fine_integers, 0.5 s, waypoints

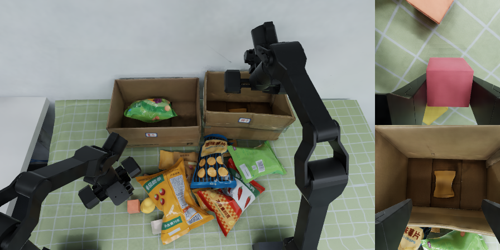R 479 -240 246, 36 2 -93, -3 -100 -4, 76. L 251 193 42, -1 0 -100, -60 80 0, 32. Camera 3 -29 878, 50 -2 -87, -4 -100 0
47946,-24016,24625,-30580,621,-5659,7609,25102,19340,4210,9859,-29734,16,3174

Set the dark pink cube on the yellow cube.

47943,-24011,24638,-30578,644,-5662,7614,25130,19313,6774,9860,-29736,18,2597
